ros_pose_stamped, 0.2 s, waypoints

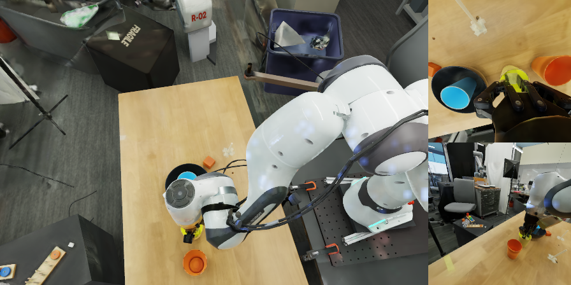R 590 3 74, -3 -1 -100, 26 97 -1, 28. Camera 546 222 1006, -6 -50 -86, -99 11 0
pose: {position: {x: 0.5895, y: 0.0031, z: 0.0745}, orientation: {x: -0.129, y: -0.992, z: 0.005, w: 0.014}}
gripper: {position: 0.0283}

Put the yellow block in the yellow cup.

pose: {position: {x: 0.5950, y: 0.0043, z: 0.0617}, orientation: {x: -0.131, y: -0.991, z: -0.001, w: 0.000}}
gripper: {position: 0.0000}
